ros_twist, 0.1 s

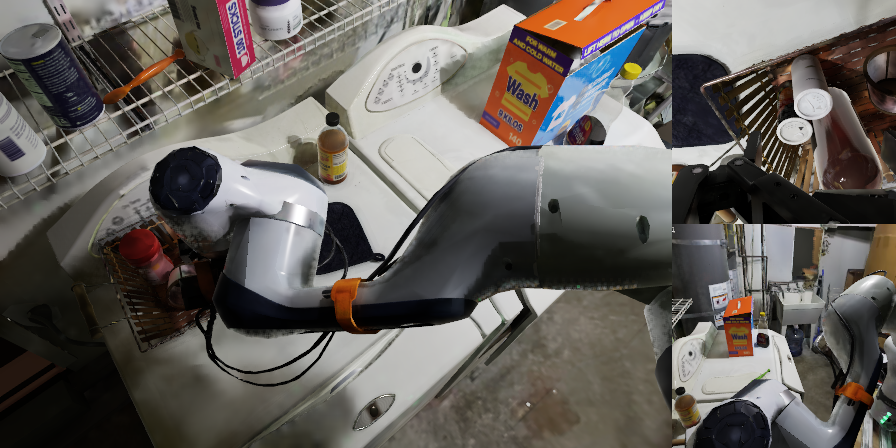R 437 626 181, 31 6 -95, -18 98 1, 82. Camera 70 474 813, 55 -2 -84, -5 -100 -1

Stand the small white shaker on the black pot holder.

twist: {linear: {x: -0.002, y: 0.003, z: 0.003}, angular: {x: 0.00, y: 0.00, z: 0.00}}
gripper: {position: 0.082}
